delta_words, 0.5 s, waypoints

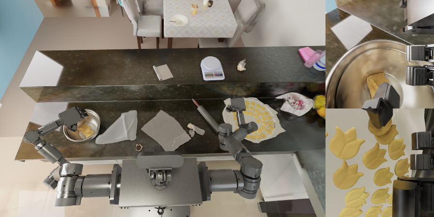R 601 1215 746, 14 96 22, -50 26 -83, 40, tips -60 -66 137, -68 -114 135, -44 -130 133, -6 -90 63. L -563 1062 524, -37 93 8, 35 6 94, 23, tips -57 91 119, -57 117 115, -35 143 124, -11 105 33. Camera 1257, 1 86 51, 100 -2 0

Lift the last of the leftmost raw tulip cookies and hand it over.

R right 1 down 4 near 9 tipnear 6 ccw 19 tipright 8 open 3t500500500i500500500m500500500r500500500 L right 1 down 3 near 2 tipaway 0 open 1t500500500i500500500m500499500r500500500
